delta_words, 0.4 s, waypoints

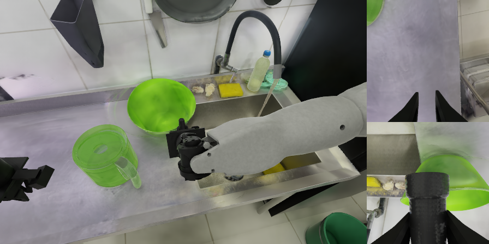R 6 470 309, -9 71 70, -98 4 -17, 37. L -389 471 134, 1 99 -10, 4 -10 -99, 19. Base. Head -12 52. Camera 652, 1 79 61, 100 -1 0

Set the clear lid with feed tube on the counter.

R right 0 close 4 L right 43 up 26 away 50 tipnear 2 cw 1 close 2 E500500
